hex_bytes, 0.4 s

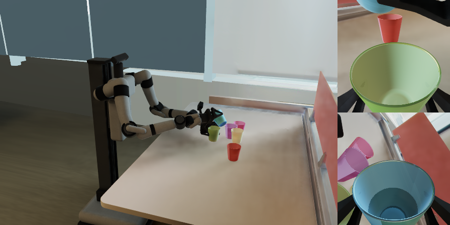R 294 642 1677, 89 11 43, 33 -81 -48, 70. L 276 762 1705, 29 17 -94, -96 0 -29, 67. Base. Camera 821, 0 34 94, 100 0 0

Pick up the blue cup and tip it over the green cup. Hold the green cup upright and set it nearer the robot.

73B85B6C091F802EE74818007FD7FD80080080051E800800800
